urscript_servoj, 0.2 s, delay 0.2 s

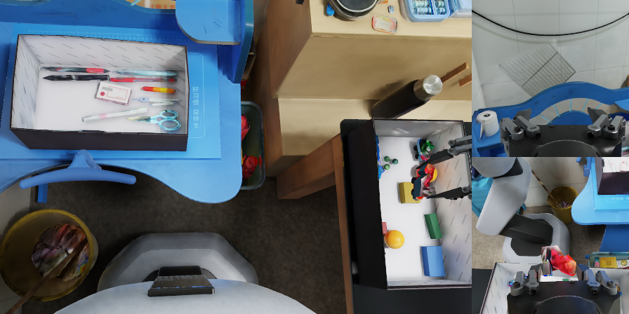R joints -69 -41 -3 97 66 33 -79, 239 -413 289, -19 56 -81, 98 8 -17, 53. L joints 100 -63 -74 -136 -40 34 22, 414 325 327, 93 -27 -26, -28 -96 0, 90. Camera 153 0 906, 21 -14 -97, -4 -99 13
servoj([-1.1998, -0.7111, -0.0608, 1.6939, 1.1592, 0.5728, -1.3794]) # right
rq_move(104) # right
servoj([1.7482, -1.0944, -1.2860, -2.3792, -0.7044, 0.5996, 0.3919]) # left
rq_move(0) # left

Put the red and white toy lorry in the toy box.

servoj([-1.2855, -0.6262, -0.0020, 1.6453, 1.0799, 0.5735, -1.3499]) # right
rq_move(221) # right
